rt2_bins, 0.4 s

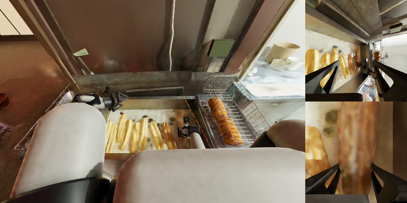R 447 -174 66, 42 -4 -91, -6 -100 2, 71. L 539 252 337, 52 -69 -49, -2 -59 81, 88. Base. Camera 63 63 841, 68 0 -73, -1 -100 -2

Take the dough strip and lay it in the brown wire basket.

0 134 147 154 165 124 126 64 126 93 110 88 130 126 1 128 128 128
